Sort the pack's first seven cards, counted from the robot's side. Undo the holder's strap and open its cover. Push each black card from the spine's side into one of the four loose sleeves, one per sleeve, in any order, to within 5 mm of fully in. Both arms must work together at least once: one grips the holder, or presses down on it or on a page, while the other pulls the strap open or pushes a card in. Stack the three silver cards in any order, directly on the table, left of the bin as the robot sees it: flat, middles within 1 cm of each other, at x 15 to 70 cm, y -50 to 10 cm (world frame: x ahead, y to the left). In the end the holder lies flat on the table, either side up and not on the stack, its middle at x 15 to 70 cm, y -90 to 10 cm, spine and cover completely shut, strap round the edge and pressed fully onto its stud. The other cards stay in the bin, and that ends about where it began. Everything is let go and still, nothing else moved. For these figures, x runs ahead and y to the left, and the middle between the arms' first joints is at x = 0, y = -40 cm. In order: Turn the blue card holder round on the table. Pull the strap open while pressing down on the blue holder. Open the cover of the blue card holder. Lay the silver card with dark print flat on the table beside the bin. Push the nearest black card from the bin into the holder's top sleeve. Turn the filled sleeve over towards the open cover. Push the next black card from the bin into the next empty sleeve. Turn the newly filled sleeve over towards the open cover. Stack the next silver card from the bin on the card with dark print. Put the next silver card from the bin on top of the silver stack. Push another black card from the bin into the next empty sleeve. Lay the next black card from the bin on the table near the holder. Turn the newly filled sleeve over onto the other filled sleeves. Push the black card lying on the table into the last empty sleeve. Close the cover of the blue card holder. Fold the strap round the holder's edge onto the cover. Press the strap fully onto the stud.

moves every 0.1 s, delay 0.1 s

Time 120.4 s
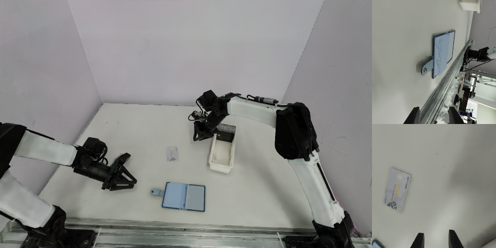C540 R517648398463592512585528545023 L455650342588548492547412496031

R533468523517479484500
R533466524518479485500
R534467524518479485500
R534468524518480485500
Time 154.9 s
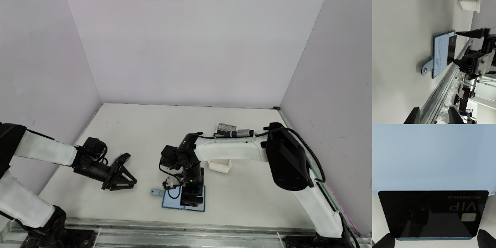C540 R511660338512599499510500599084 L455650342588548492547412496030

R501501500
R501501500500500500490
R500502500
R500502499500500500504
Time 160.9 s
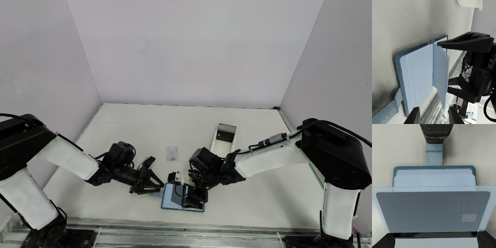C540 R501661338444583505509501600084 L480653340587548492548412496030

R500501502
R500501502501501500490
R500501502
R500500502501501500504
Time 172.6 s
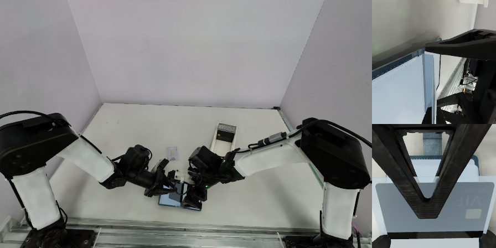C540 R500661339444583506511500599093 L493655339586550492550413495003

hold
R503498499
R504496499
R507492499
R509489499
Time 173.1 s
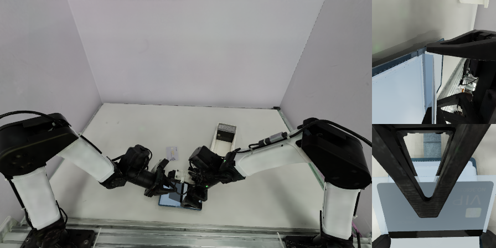C540 R500660339443582506511500599093 L493655339586550492550413496003

R514482499 L499502499
R518476499 L498503498
R524467499500499498491 L497503499499500501514
R530465499500499496491 L497501499499500501510
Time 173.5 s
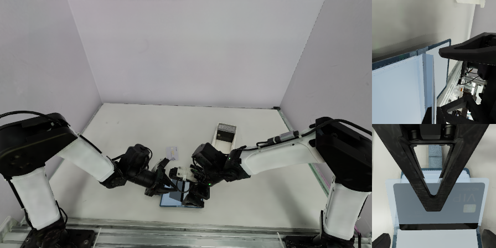C540 R502652338440580507511500599091 L494654339587549492549413495004

R529479499499500494494 L497500499499500501508
R535485500498500492481 L497498498499500501512
R540488500498500491481 L497496498499500502513
R536494500498500492487 L497499498498500502509
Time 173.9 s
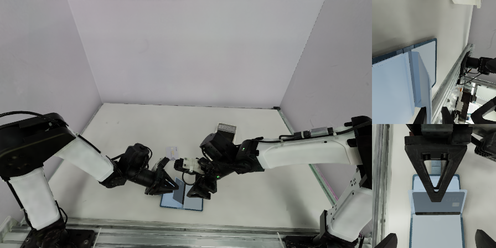C540 R507641337439579507511500599067 L494652339588548493547412494025

R536495513500501490492 L501500497498500502515
R534501526502502487493 L505503496497500502515
R534507534502503484495 L508504494496500502510
R531503543504504484494 L509507495497500503505
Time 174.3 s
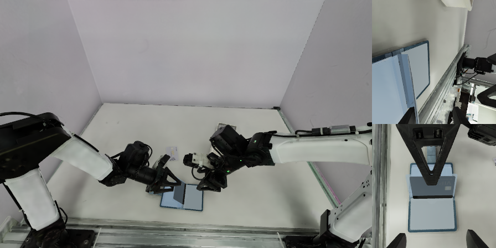C540 R515638341443582508513499599060 L496649340589546493546411494039

R527501547505504484494 L508512495497500503500
R529506549505504482500 L507517496497499504500
R526510536503503483500 L504518497497499504500
R528510536503503483494 L507515496497499505500
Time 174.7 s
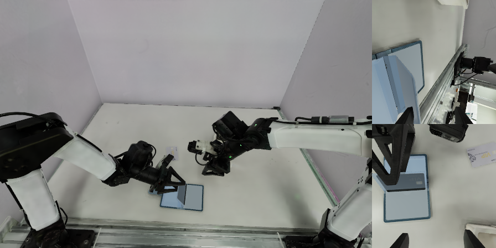C540 R519635354450585515518493598055 L499649339588546492546411494043

R529509537504503482494 L512511497498499506500
R531507546505504482500 L517509497498499507500
R527507538504504484500 L510514496497499508500
R529508537503504484495 L508520495496499511500
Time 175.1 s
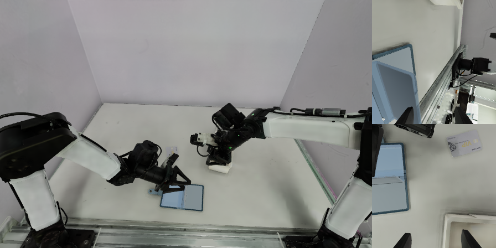C540 R524635365459589521521486597049 L505646339589545493545411492043

R530508538503503483495 L508524495496498514500
R532507546503504481500 L514523494496499516500
R529508538503504484500 L509522494496499514500
R531509536502504483494 L508524494496498515500
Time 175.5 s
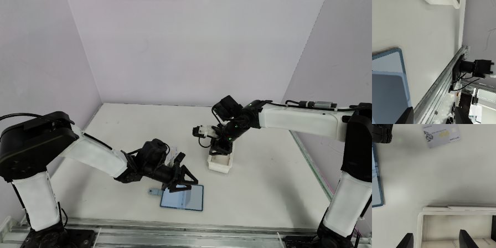C540 R528634376467591526524481595045 L512645339587549493548413490043

R533509534502503482494 L506528494495498517500
R534507544503504481500 L512528493496498518500
R531508536502504484500 L507526493496499515500
R533509535501504483494 L498525495496498513500
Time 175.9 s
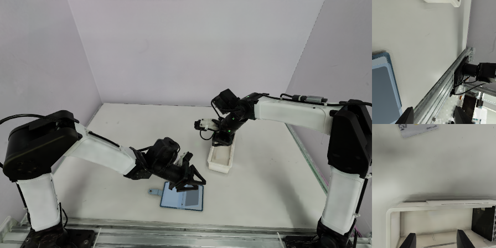C540 R533634386475592531525475593040 L518645338583555494554417490043

R534510535501504482494 L491524496495498512500
R535507543502505481500 L491521496496498510500
R532509534501504483500 L493518497496499508500
R535511533500504483494 L488510497497499506493
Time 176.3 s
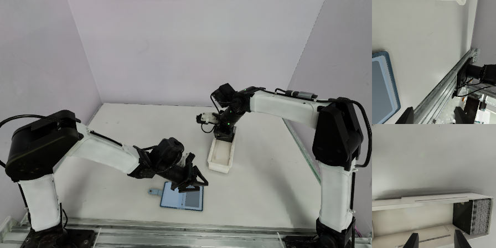C540 R537634397485592536527469591033 L517646338581558494558419492042

R536512533500504482494 L482502497497499504493
R537511542502505481500 L477494498497500503494
R534512533501504483500 L479495496497500502500
R536515531500505482495 L466502498496500503500
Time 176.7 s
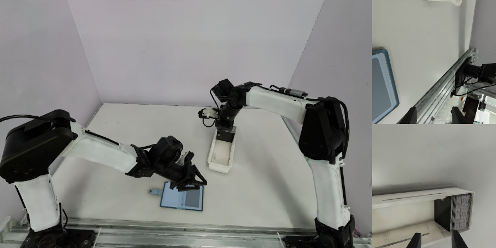C540 R541634407493591540528463589029 L516641338583556495556417492036

R537517530499505482495 L454515496495501504500
R537517539501505481500 L442521495495502505500
R536517531500504483500 L454517495496502504500
R533516517498503485500 L457512494497504502495
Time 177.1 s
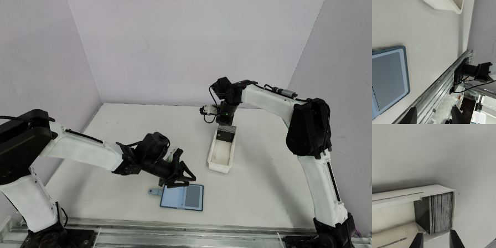C540 R545637418502590544528457586025 L504641341583556497556417496036

R527512504496502488500 L457512492497505501495
R521507501497501490500 L447515492497505502500
R518506501497501491500 L456515491497504502500
R518507501497501491500 L457513489497505501500
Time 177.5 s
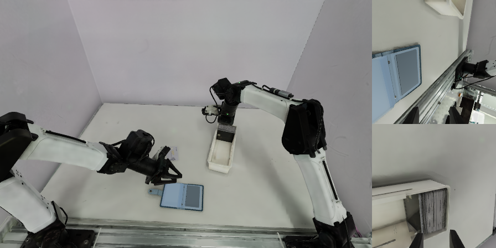C540 R548638418506590543527457586025 L492640343584554499554416495032

R516507501497501493500 L455515487496506501500
R514507500497501494500 L447518488495505502500
R509506499498501497500 L456517488495505502500
R503501500 L459521484494506501500
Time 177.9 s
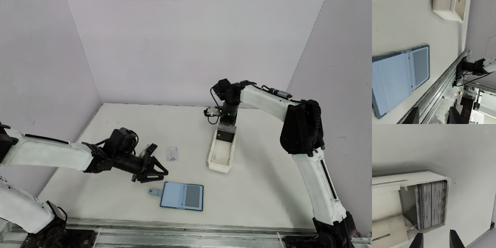C540 R553640419513591540525458587025 L480639345586552500551414494032

R498499500 L458526481493507501500
R497499500 L452530482493506500500
R497499500 L460526482493506500500
R497499500 L467521479494508499500
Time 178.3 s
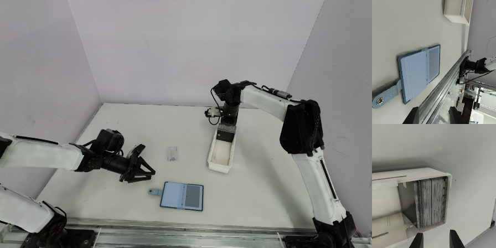C540 R553640419513591540525457587025 L468644347586551501551414494032

R497499500 L473519478494508498500
R498499500 L474520478493507498500
R498499500 L476520477491506499500
R498499500 L480520475490506499500
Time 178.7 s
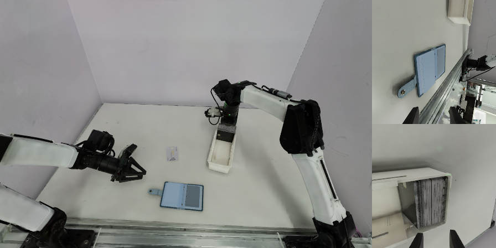C540 R553640419513590540525457587025 L462645348587550501550414491032

R498499500 L484518475490506499500
L486515477490505498500
L488514478490505498500
L488512479490504498500
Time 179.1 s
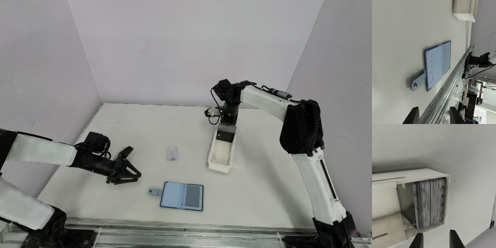C540 R552640419513590541525457587025 L458648347587550499550414491032

L489511480491504497500
L492508482491503497500
L495506482491503497500
L498505483491503497500
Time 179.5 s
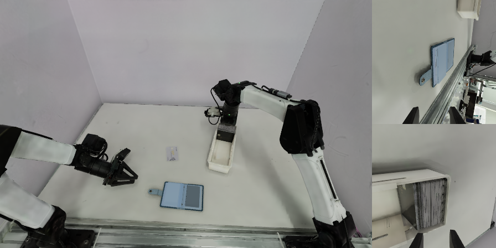C540 R552640419513590541525457587025 L455649346586550498550414491032

L499504483491503497500
R500498500 L499504484491502497500
R500498500 L499504485491502497500
R500498500 L499504486492501498500
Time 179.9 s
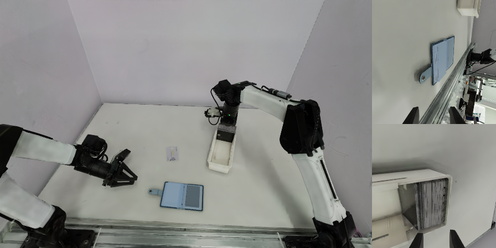C540 R552640419513591541525458587025 L455650345587549495548413492032

R500498500 L499503489494501499500
R500498500 L499502492496501499500
R500498500 L499502494
R500498500 L499502496
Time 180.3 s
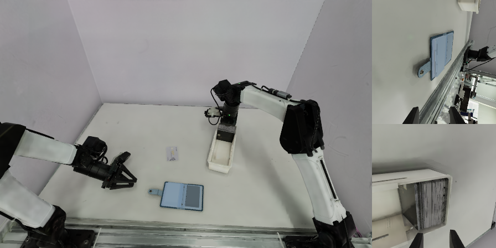C540 R552640419513591541525458587025 L455650343588547492547412495032

R500498500 L499502498
R500498500 L499502499
R500498500
R500498500
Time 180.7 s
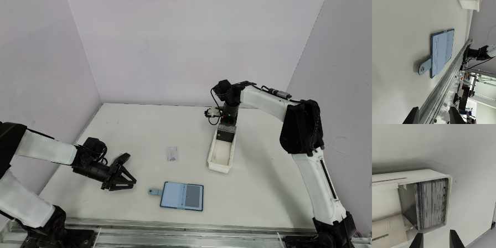C540 R552640419513591541525458587025 L455650342588547491547412496032

R501498500
R500498500
hold
hold
hold
R501498500
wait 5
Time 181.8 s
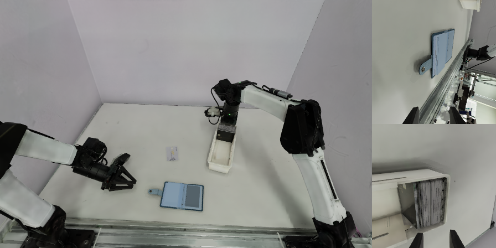C540 R552639419512590541525457587025 L455650342588547491547412496032

hold
R500512499
R500520498500502499500
R500526498
R499524501501503500500
R498514504502503501500
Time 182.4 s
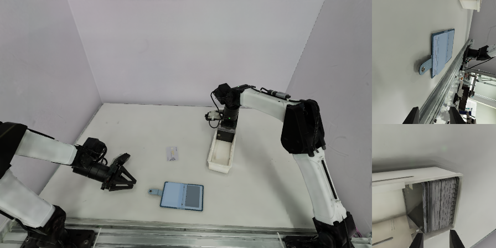C540 R553646417514591538526460588025 L455650342588547491547412496032

R498510506503502501500
R498511505
R499512504
R499512503
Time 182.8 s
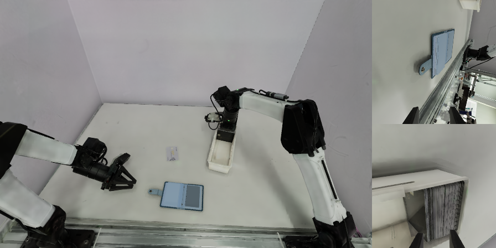C540 R553648417514591539528459587025 L455650342588547491547412496032

R499511504
R499512504
R500512504
R500509505
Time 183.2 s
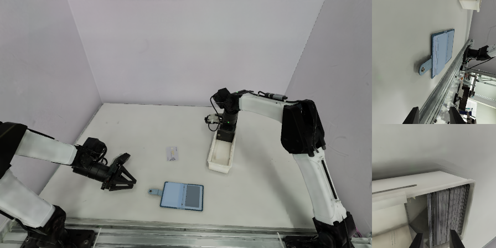C540 R553649417513591540528458586025 L455650342588547491547412496032

R501510506
R501511506
R501511505
R500511504
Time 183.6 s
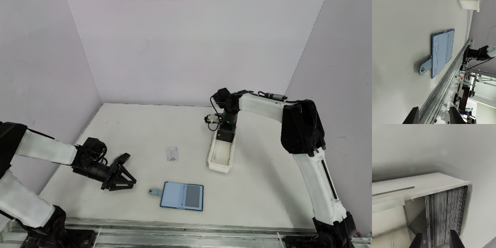C540 R553649418513591541528458586025 L455650342588547491547412496032

R500511504
R500511504
R500511504
R500511503
R501511503
R501510502
R501507501
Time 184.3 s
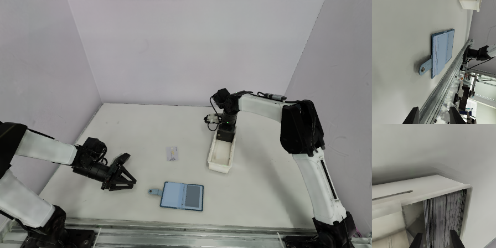C540 R552651419513590541528457586025 L455650342588547491547412496032

R501502501
R500497501
R500496501
R499496501
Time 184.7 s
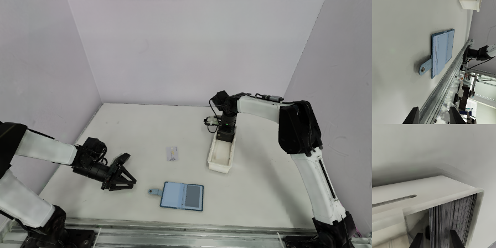C540 R553652419514591540527458586025 L455650342588547492547412496032

R499496501
R500496501
R500496501
R500496501
R500496501
R500497501
R500497500
R500498500
R500498500
R500498500
R500498500
R500498500
R500497500
R500497500
R500497500500500500494
R500497500500500500494
R500497500
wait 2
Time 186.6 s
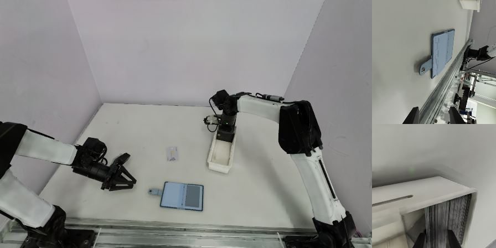C540 R552652419514590541528457586019 L455650342588547492547412496032

hold
R501499498500500500495
R500498499500500500495
R500498499500500500492
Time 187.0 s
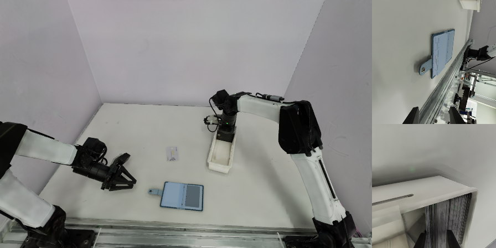C540 R553652419514591540528458586015 L455650342588547492547412496032

R500497499500500500494
R499496500501500500494
R499495500
R499495501501500500491
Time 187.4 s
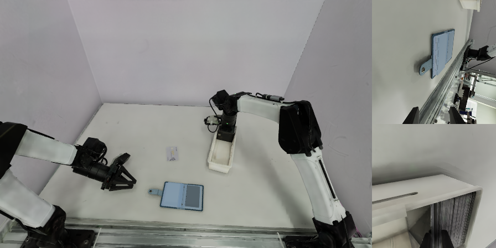C540 R553652418514591539527458587006 L455650342588547492547412496032

R499495501501500500493
R498495502
R499496501
R499497501
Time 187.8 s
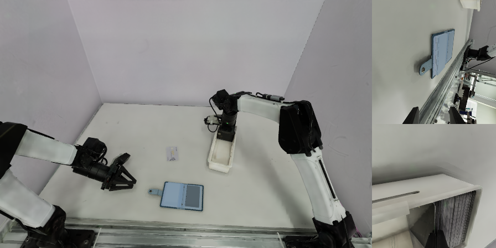C540 R553651418514591539527458587000 L455650342588547492547412496032

R499497501
R499497501
R499497501
R500498501
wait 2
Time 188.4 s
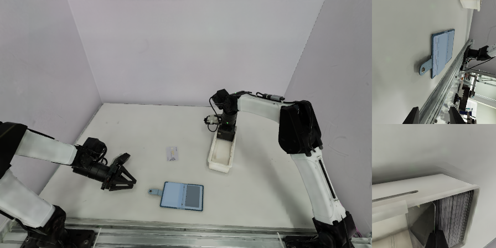C540 R553651419514591539527458587000 L455650342588547492547412496032

hold
R500500501
R500501501
R499501500501500501514
R499501499501500501510
R498500497501500500514
R499502494500500500505
R499503491498500500510
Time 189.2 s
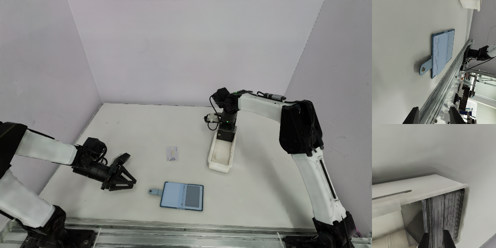C540 R553648420514589542528455585015 L455650342588547492547412496032

R499503488497500500507
R499496490497500500506
R500489492496500500500
R500482494496500499500
